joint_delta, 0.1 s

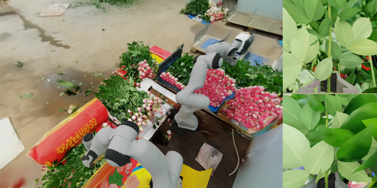R joints -79 46 -41 -74 30 109 28, -208 -985 340, 0 -1 -100, -97 24 0, 4. L joints -2 39 8 -119 9 161 -35, 576 353 89, 4 15 -99, 97 -25 0, 5. Camera 96 419 1251, 28 -55 -79, -89 -45 0

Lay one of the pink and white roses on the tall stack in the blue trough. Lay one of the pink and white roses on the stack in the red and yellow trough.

R500500500500500500500523 L500497500497500500500523
